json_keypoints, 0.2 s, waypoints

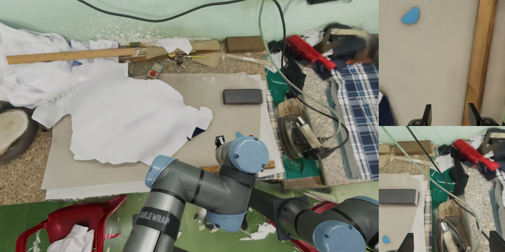R 370 -378 420, 48 -2 -87, -3 -100 0, 88. L 291 11 114, 0 -3 -100, -99 -14 0, 47. Camera 291 159 748, 20 -6 -98, -9 -100 4
{"right": {"points": [312.2, -375.9, 524.7, 372.2, -324.4, 419.6, 368.4, -431.9, 419.8]}, "left": {"points": [290.9, 15.1, 233.5, 257.6, 6.4, 113.7, 324.4, 15.6, 113.4]}}

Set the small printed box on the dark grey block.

{"left": {"points": [380.8, 74.1, 263.2, 345.3, 52.7, 143.5, 422.2, 79.6, 143.6]}}
